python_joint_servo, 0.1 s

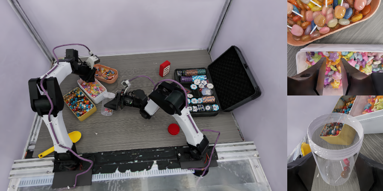R joints 45 130 54 77 -27 44, 294 134 80, 30 95 2, 69 -20 -70, 64. L joints -1 120 93 -35 26 42, 483 244 74, 41 -45 -79, -76 -65 -3, 27. Camera -194 -40 894, 54 -2 -84, -7 -100 -2
right.servo_j([0.784, 2.265, 0.937, 1.344, -0.480, 0.773])
right.gripper.move(0.064)
left.servo_j([-0.026, 2.087, 1.621, -0.611, 0.447, 0.736])
left.gripper.move(0.027)

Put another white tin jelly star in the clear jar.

right.gripper.move(0.022)
left.servo_j([-0.024, 2.156, 1.629, -0.602, 0.445, 0.728])
left.gripper.move(0.026)
